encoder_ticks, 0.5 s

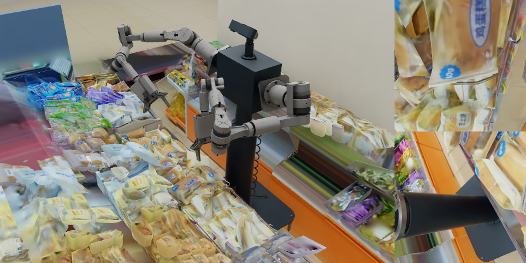R joints -48 34 53 -109 124 68 -1, 322 -176 242, -27 70 -66, 62 -39 -68, 81. L joints -6 83 -23 -110 -98 110 -28, 308 182 190, 10 27 -96, -99 3 -10, 81. Camera 1116 1302 1274, -46 -68 -56, -83 56 0
1504,2440,2652,809,3460,2817,2031,81,1976,2993,1787,801,938,3298,1732,81

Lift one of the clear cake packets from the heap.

1502,2341,2481,793,3702,2584,2002,81,1976,2993,1787,801,938,3298,1732,81
